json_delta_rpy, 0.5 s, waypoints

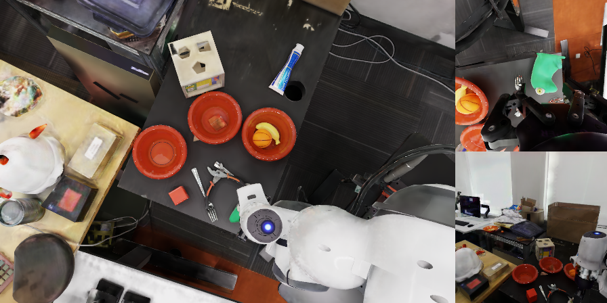R 369 184 100, -3 1 -100, -17 98 1, 82. Camera 482 174 1144, 7 -8 -99, -75 -67 1

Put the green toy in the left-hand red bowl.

{"arm": {"position": {"x": 0.8, "y": 6.0, "z": 1.2}, "rotation": {"roll": -0.5, "pitch": -1.6, "yaw": -4.1}, "grip": 0.94}}
